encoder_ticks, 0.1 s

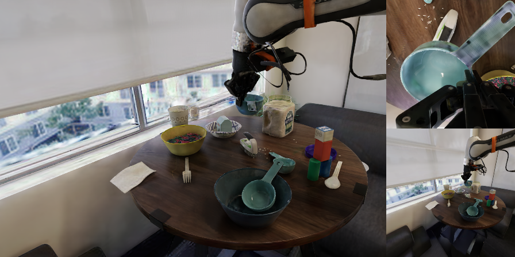R joints 9 21 -7 -76 -5 109 13, 723 15 200, 22 -10 -97, 16 98 -6, 5. Camera 292 604 423, 69 -61 -39, -69 -72 -9
2149,2289,1969,1182,1996,3292,2200,5

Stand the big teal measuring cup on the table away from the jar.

2176,2324,1971,1195,1981,3294,2264,0
